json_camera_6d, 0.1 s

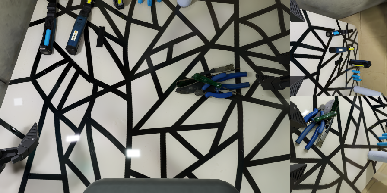R 346 -78 739, -33 -16 93, 75 -64 16, 80. L -329 51 687, 22 -63 74, 96 26 -7, 108. Camera 846, -1 -25 -97
{"right": {"position": [0.346, -0.078, 0.739], "rotation": [-0.574, -0.749, -0.330, 0.749, -0.643, 0.157], "gripper": 0.080}, "left": {"position": [-0.329, 0.051, 0.687], "rotation": [0.147, -0.733, -0.664, 0.964, 0.256, -0.068], "gripper": 0.108}}

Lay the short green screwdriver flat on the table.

{"right": {"position": [0.318, -0.081, 0.749], "rotation": [-0.654, -0.716, -0.244, 0.698, -0.696, 0.172], "gripper": 0.070}, "left": {"position": [-0.329, 0.051, 0.687], "rotation": [0.147, -0.733, -0.664, 0.964, 0.256, -0.068], "gripper": 0.108}}
